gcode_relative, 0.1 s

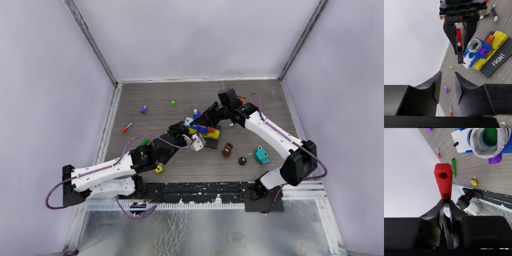R 270 5 245, 30 71 -64, -54 -43 -73, 14. L 219 63 288, 81 -54 -24, -48 -36 -80, 30. Camera -164 11 956, 49 2 -87, -1 -100 -3

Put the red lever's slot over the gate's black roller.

T1 G91 G1 X0.0 Y0.0 Z0.0 A0.0 B0.0 C0.0 S0.0
T2 G91 G1 X0.0 Y0.0 Z0.0 A0.0 B0.0 C0.0 S29.1
